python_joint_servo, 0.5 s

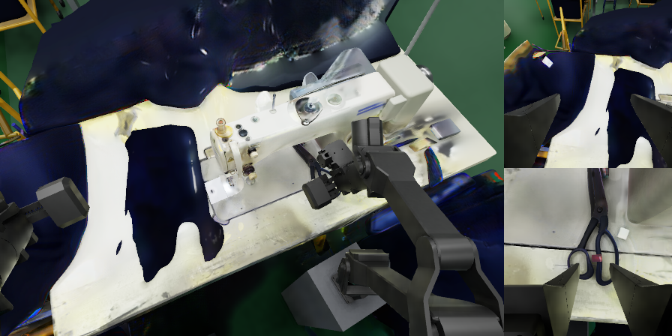R joints -29 67 34 -40 -10 -27, 213 -313 47, 35 1 -94, -1 -100 -1, 37. L joints 0 69 74 -45 0 0, 348 231 280, 76 0 -65, 0 -100 0, 86. Camera 45 -3 718, 40 -21 -89, -47 -88 0
right.servo_j([-0.502, 1.168, 0.600, -0.692, -0.176, -0.466])
right.gripper.move(0.037)
left.servo_j([0.001, 1.203, 1.288, -0.792, -0.001, 0.001])
left.gripper.move(0.086)

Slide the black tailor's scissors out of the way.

right.servo_j([-0.503, 1.195, 0.589, -0.658, -0.177, -0.467])
right.gripper.move(0.036)
